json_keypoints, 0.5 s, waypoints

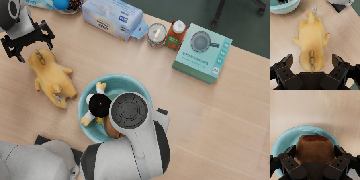R 207 33 158, 1 -2 -100, -100 -5 -1, 85. L 303 399 156, -30 -20 -93, -76 64 11, 85. Camera 147 8 1008, 18 7 -98, 35 -94 0
{"right": {"points": [205.3, 35.7, 277.5, 259.2, 35.2, 158.2, 154.4, 30.3, 157.0]}, "left": {"points": [339.4, 423.2, 268.3, 263.5, 432.6, 162.1, 342.9, 365.7, 150.8]}}

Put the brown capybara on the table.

{"right": {"points": [205.4, 36.3, 280.8, 259.9, 36.0, 161.7, 155.1, 30.2, 160.0]}, "left": {"points": [339.6, 422.7, 268.4, 263.6, 432.3, 162.2, 343.1, 365.2, 150.8]}}
